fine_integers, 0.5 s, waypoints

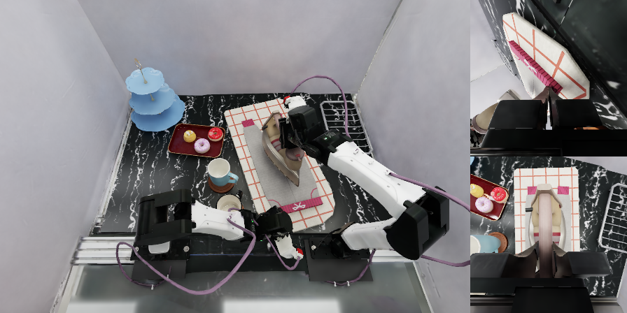R 343 -130 196, 75 19 -63, 25 -97 1, 26. L 119 -112 43, 34 -62 -71, -35 62 -70, 0. Camera -124 33 850, 51 2 -86, 0 -100 -3
34306,-13005,19569,-27283,-3462,-13032,2568,11883,-11181,4308,-6904,26548,-10919,0

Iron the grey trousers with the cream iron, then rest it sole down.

39094,-20789,22521,-27410,-3041,-13146,0,11778,-10991,4067,-6941,26710,-10691,0
